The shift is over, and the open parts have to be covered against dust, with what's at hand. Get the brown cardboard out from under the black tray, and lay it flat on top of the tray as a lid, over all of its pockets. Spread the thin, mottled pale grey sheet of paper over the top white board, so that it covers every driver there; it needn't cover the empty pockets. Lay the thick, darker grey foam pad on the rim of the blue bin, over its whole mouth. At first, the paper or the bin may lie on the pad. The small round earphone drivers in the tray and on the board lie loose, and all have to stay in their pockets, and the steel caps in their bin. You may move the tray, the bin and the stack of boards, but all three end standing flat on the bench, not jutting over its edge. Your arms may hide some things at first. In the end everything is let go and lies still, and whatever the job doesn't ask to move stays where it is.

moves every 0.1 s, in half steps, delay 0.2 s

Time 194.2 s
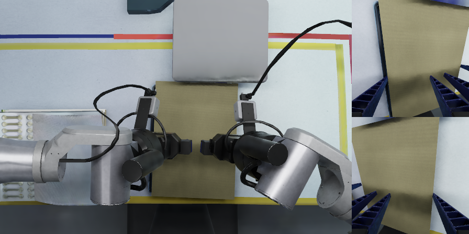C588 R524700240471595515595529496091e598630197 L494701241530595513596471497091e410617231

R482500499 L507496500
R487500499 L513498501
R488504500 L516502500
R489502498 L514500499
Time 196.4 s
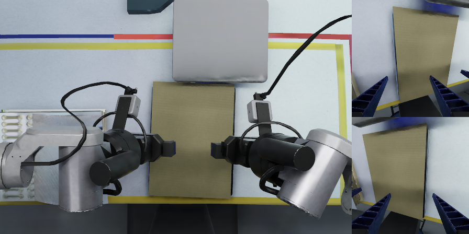C588 R532686240469594514595531496091e606621197 L483686241531594512595469497090e398605228

R534468502 L474464501
R514484499 L491482499
R504494500 L501490503
L506494501
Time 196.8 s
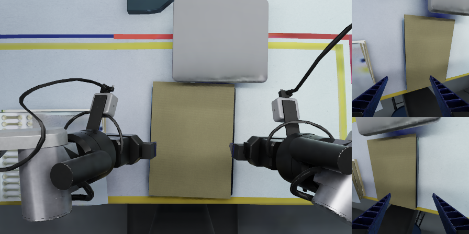C588 R539678240470594515595531496091e611615194 L476679241531594513595469497090e391598225

L504494500
L504496500
L503496502
L502496504
hold
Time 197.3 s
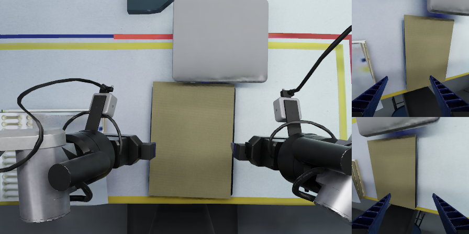C588 R539678240470594515595531497091e611614194 L476678241531594513595469497090e391598224

hold
hold
hold
hold
